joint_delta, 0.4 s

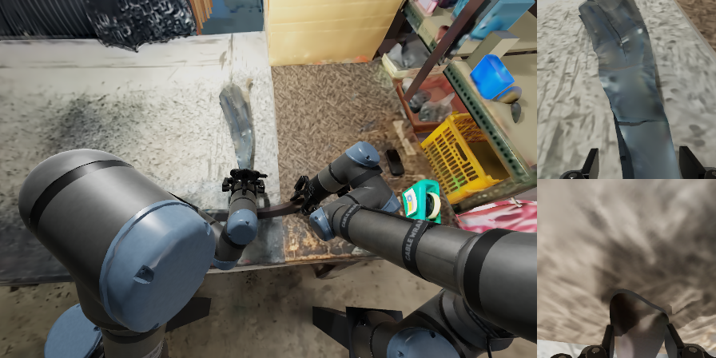R joints -58 -106 -133 -23 119 105, 382 -113 21, -16 48 -86, -95 -32 0, 46. L joints -120 -125 -135 35 121 -17, 475 81 34, 78 14 -61, 7 -99 -14, 70. Camera 103 -35 761, 45 3 -89, 7 -100 0

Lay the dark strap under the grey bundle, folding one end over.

R500500500500500500459 L498490496513501498501
